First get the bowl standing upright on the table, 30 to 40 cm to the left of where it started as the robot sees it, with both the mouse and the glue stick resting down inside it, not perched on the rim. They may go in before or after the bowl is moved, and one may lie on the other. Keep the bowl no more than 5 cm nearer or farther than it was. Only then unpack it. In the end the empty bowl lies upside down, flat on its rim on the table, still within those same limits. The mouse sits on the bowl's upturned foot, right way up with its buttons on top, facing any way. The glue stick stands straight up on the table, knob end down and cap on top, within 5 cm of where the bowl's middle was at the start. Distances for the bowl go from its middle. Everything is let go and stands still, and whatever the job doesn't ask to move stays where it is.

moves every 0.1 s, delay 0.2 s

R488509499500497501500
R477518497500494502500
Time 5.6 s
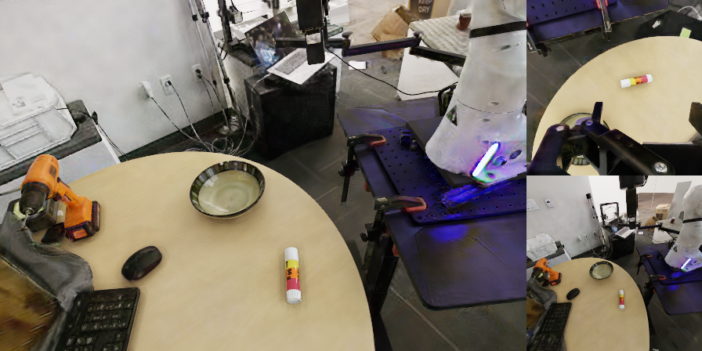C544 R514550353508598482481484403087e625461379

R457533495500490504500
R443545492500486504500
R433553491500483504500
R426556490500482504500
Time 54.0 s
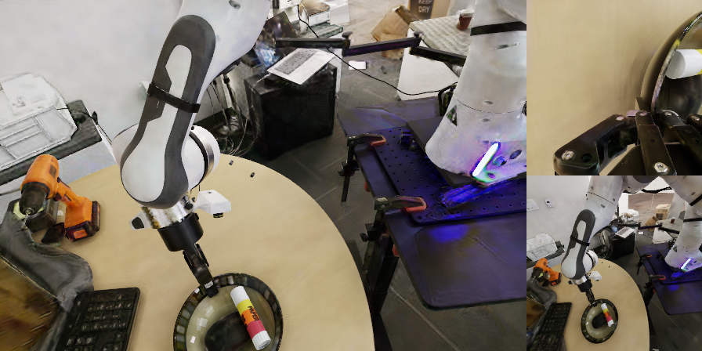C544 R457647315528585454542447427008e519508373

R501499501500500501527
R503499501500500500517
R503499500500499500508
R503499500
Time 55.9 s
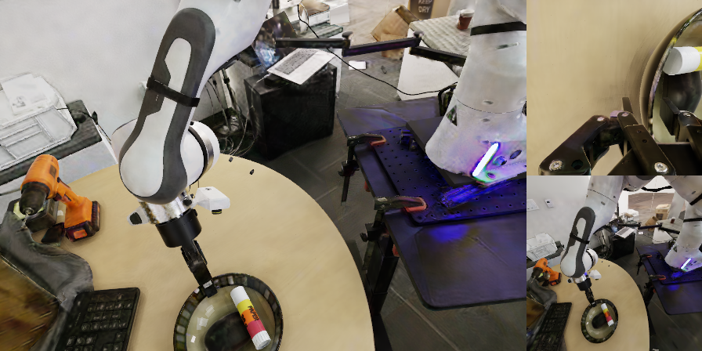C544 R455643317525586455543448426039e522504370

R532467447543500510523
R533476443542500512533
R529483448537501512525
R516492473524502509516
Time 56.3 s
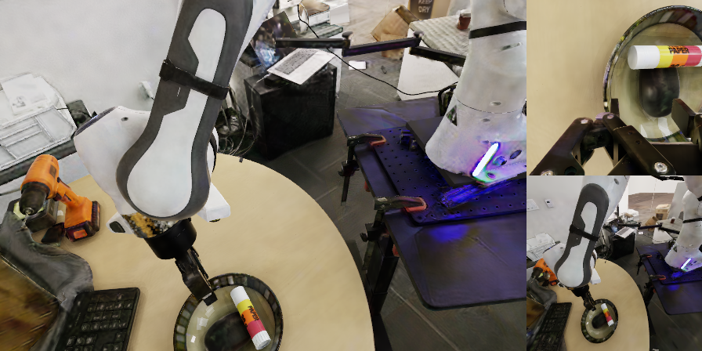C544 R462632304520597487547479415067e530494356

R503498498514503506507
R494502516508503502500
R490502521505503501500
R492501515504502500500
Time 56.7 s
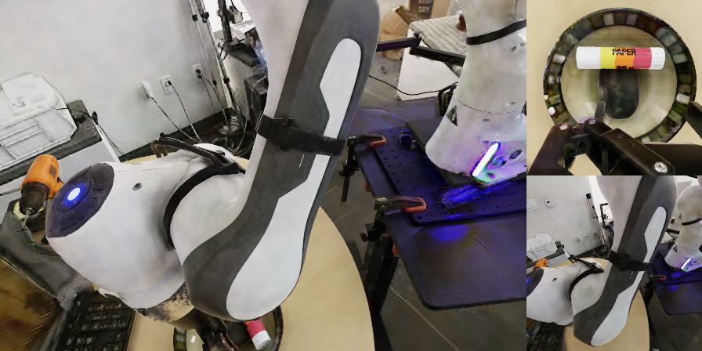C544 R468630294511599504548498413083e539490340

R497501507
hold
hold
R500500497
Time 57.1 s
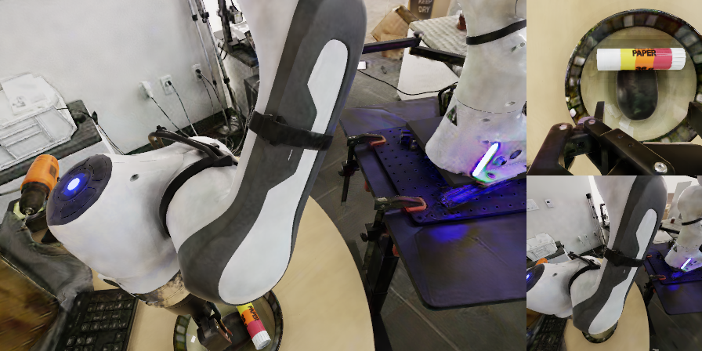C544 R466630298511599507547501412084e539490341

R500500496
R499500496
R498501497
R498501498
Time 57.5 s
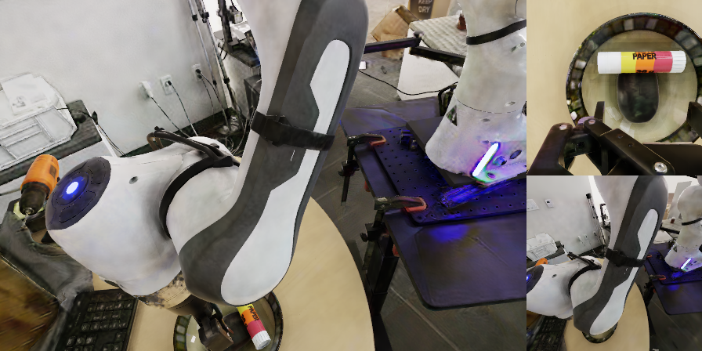C544 R467630298512599508547501412084e539490341

R498502499
R499503499
R499503500
hold
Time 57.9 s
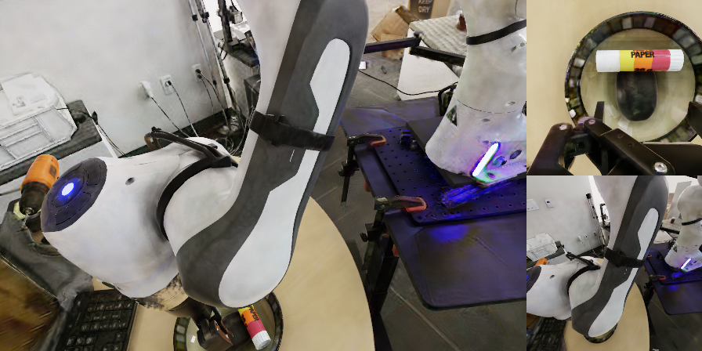C544 R466630298512599508547501412084e539490340

hold
hold
hold
hold
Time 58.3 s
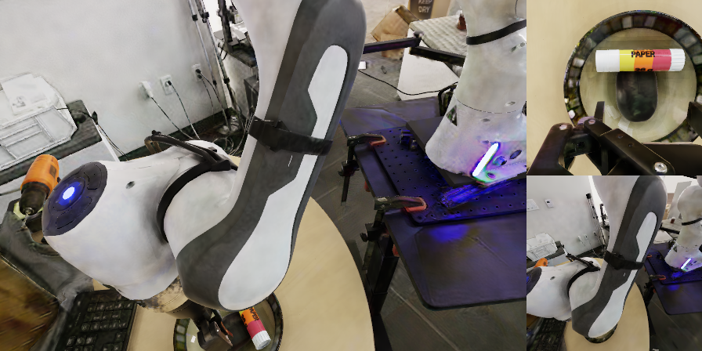C544 R466631297512599508547501412084e538492340

R501513500499497500500
R501527500499494500500
R501537499499492500500
R499541498498492501500
R497539496498493501500
R495529496497495501500
R494523496497496502500
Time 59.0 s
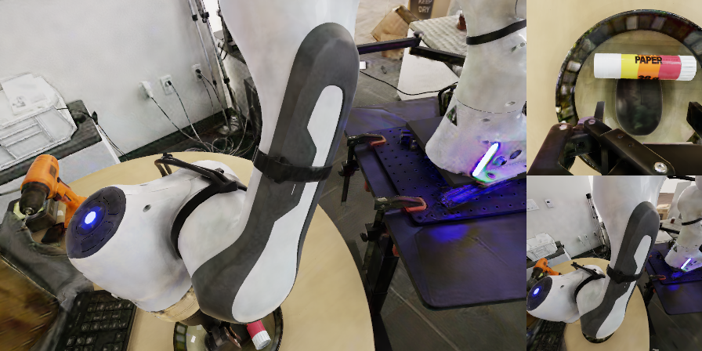C544 R468641298513599509552502414084e535496338

R493517496497497502500
R494514497498497502500
R495513497498498501500
R495512497498498501500
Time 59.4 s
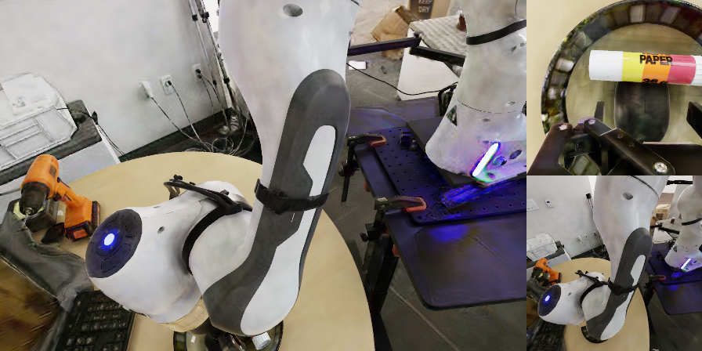C544 R468647298512599509553501415084e533501337

R495510497497498501500
R496510497497498502500
R496510498497498502500
R496509498497498501500
